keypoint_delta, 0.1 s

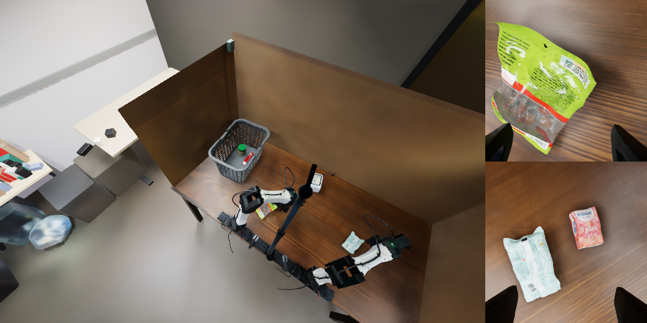R 716 1081 176, 39 91 15, 35 0 -94, 75. L 227 1163 457, -16 95 28, 83 28 -48, 71. Camera 1274, 0 82 57, 100 0 0

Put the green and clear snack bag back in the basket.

R500500500498500504502500496 L500502501499501501500500501
